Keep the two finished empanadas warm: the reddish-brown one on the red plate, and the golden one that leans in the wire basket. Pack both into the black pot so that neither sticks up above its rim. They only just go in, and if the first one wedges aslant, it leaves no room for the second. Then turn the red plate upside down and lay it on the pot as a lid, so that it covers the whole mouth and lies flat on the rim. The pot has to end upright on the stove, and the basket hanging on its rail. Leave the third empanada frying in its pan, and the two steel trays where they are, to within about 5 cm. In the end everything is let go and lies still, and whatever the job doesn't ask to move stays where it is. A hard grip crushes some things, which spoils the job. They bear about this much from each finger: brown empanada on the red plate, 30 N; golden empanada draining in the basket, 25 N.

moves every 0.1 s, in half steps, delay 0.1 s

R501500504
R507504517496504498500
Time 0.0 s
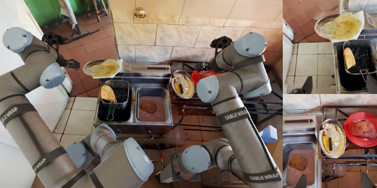C556 R579641381501588547600501496088 L406639383502588548600501495087

R513508537491510494500
R523512565485516489500
R533522591480524485500
R545534615474530479500
R555548640470534474500
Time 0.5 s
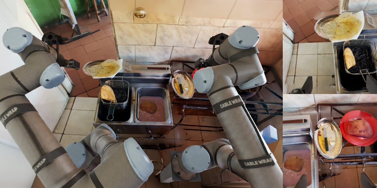C556 R582643388507591541599496490088 L406639383502588548600501495087

R566566659465538471500
R577586675462540466500
R586610686461542461500
R595634692460542460500
R575610648468532468500
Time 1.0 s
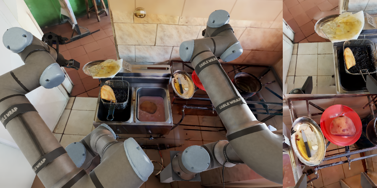C556 R592653412528594521594477474088 L406639383502588548600501495087

R581628646469530465500
R589648643468530464500
R599676648466530461500
R581646614472524470500
R586662611473522468500
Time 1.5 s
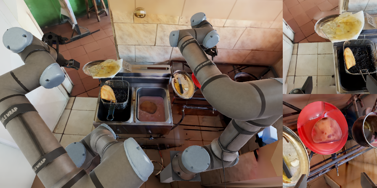C556 R605674435547588498582455465088 L406639383502588548600501495087

R589674601473520468500
R596690597472520466500
R597700588472518466500
R594696574473516468500
R583678557476514473500
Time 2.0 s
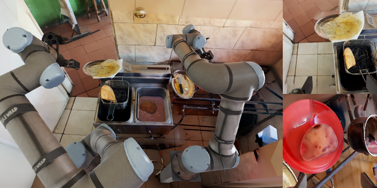C556 R618700451560577480569437464088 L406639383502588548600501495087

R570650542480510478500
R551612528486508483500
R533572516490504490500
R518542509495502493500
R511522505
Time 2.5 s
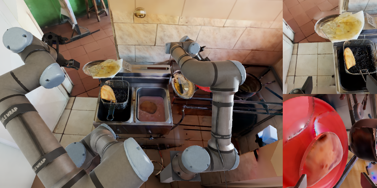C556 R627721457567568470560427468088 L406639383502588548600501495087

R505510504
R504506502
hold
hold
hold
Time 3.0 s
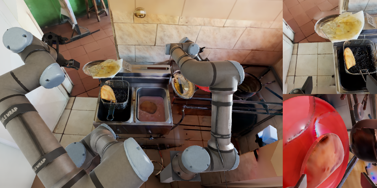C556 R628723457568567470559426468088 L406639383502588548600501495087

hold
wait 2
R499510503499504498479
R502522506499508498479
R503532508498510497479
R501536509499512496490
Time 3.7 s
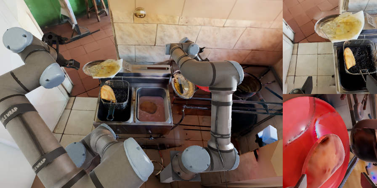C556 R629724458568566469558425467084 L406639383502588548600501495087

R504540509499512496487
R506544508499512496500
R506546508499512496500
R507548507499514496500
R507548507498514494500
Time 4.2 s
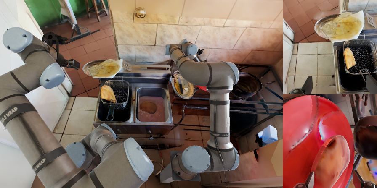C556 R629730459567565465554424464067 L406639383502588548600501495087

R508548509498514494500
R507540507499512496500
R516532499499508496500
R522524490498506497500
R529520482497504495500
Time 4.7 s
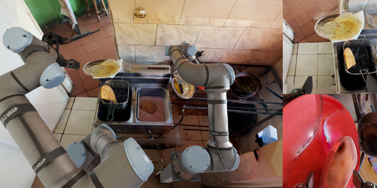C556 R631736461567563460550423461067 L406639383502588548600501495087

R534516479497502495500
R536514478
R533514477
R532512480498500497500
R528510481
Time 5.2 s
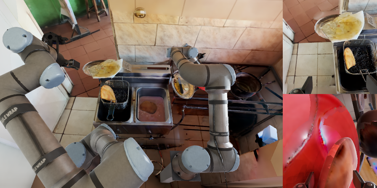C556 R636739458568561458547421461067 L406639383502588548600501495087

R526506485498500497500
R531490481493500490500
R536474478489500484500
R530464480488500479500
R521458485487500477500
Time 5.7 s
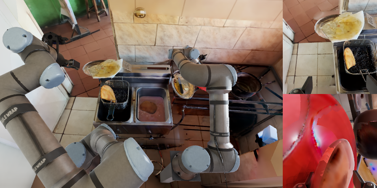C556 R640739455570557457544418463067 L406639383502588548600501495087

R513468491489500484500
R505478497492500488500
R502488499495500493500
R500494500
hold
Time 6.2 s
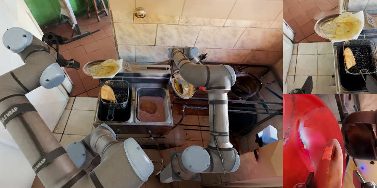C556 R643735454574549454537413467067 L406639383502588548600501495087

hold
hold
hold
hold
hold
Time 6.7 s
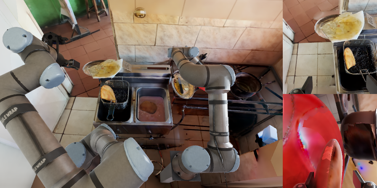C556 R642734454574549454537413467067 L406639383502588548600501495087

R499500498500500500470
R499500498500500500470
R499500498500500500470
hold
R500500500500500500479
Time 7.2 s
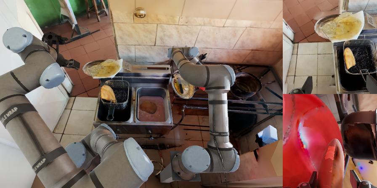C556 R642734454574548454537413467051 L406639383502588548600501495087

R500498500500500500494
hold
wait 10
R504480499502500503500
R506458498504498509500
R512420496507498517500
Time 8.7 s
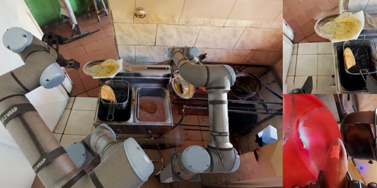C556 R642733454574549454537413467038 L406639383502588548600501495087

R517392493510496525500
R520364491512496531500
R525348490514494534500
R525338490515494536500
R526332489515494536500
